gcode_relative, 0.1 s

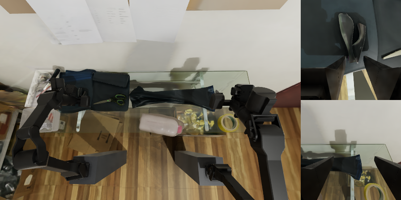R 350 -349 285, 77 1 -64, 0 -100 -1, 85. L 382 407 47, 25 -3 -97, -6 -100 2, 36. Camera 135 -37 861, 30 2 -95, 0 -100 -2

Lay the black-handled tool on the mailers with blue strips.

T2 G91 G1 X-1.2 Y-0.1 Z0.0 A0.0 B0.2 C0.0 S39.5
